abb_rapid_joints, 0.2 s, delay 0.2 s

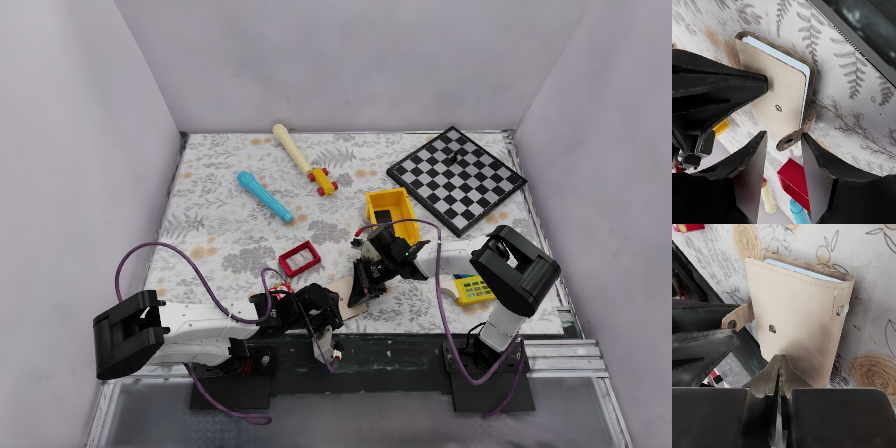R joints 46 98 42 0 -36 41, 141 16 29, -12 72 -69, 23 -65 -72, 0. L joints -69 61 18 -5 -2 88, 136 66 43, 27 -60 -75, -30 69 -66, 32. Camera -195 54 953, 53 0 -85, -1 -100 -1
T_ROB_R: MoveAbsJ [46.4,98.3,41.6,-0.2,-35.7,41.3], vmax, fine, tool0;
T_ROB_R: g_MoveTo 0.0;
T_ROB_L: MoveAbsJ [-69.0,61.2,17.9,-5.5,-1.6,88.2], vmax, fine, tool0;
T_ROB_L: g_MoveTo 31.6;

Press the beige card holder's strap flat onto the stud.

T_ROB_R: MoveAbsJ [46.8,98.6,41.9,-1.8,-34.9,41.1], vmax, fine, tool0;
T_ROB_L: MoveAbsJ [-69.4,58.6,18.4,-7.8,-1.7,87.7], vmax, fine, tool0;
T_ROB_L: g_MoveTo 32.5;
